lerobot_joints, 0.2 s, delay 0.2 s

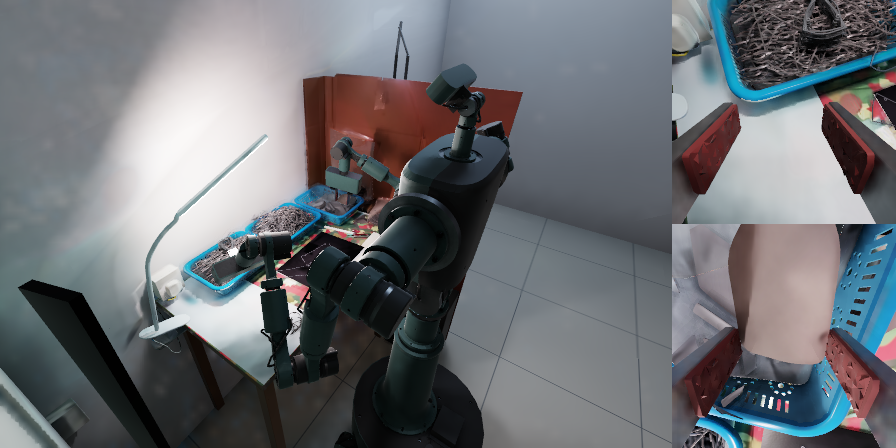R joints 151 -108 87 54 -13 -111 -90, 545 -339 91, 11 -9 -99, -97 -21 -9, 48. L joints -100 -90 125 -128 6 97 -16, 500 283 147, 61 -19 -77, -29 -96 0, 46. Camera -176 701 826, 48 -67 -56, -81 -59 0
{"right_j1.pos": 151.3, "right_j2.pos": -107.7, "right_j3.pos": 86.9, "right_j4.pos": 53.8, "right_j5.pos": -13.1, "right_j6.pos": -110.9, "right_j7.pos": -90.3, "right_grip.pos": 55, "left_j1.pos": -100.0, "left_j2.pos": -89.6, "left_j3.pos": 124.8, "left_j4.pos": -127.6, "left_j5.pos": 6.0, "left_j6.pos": 97.3, "left_j7.pos": -16.4, "left_grip.pos": 53}

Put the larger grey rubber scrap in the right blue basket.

{"right_j1.pos": 160.3, "right_j2.pos": -105.4, "right_j3.pos": 90.6, "right_j4.pos": 33.5, "right_j5.pos": -11.3, "right_j6.pos": -97.7, "right_j7.pos": -79.9, "right_grip.pos": 6, "left_j1.pos": -100.0, "left_j2.pos": -89.6, "left_j3.pos": 124.8, "left_j4.pos": -127.6, "left_j5.pos": 6.0, "left_j6.pos": 97.3, "left_j7.pos": -16.4, "left_grip.pos": 53}
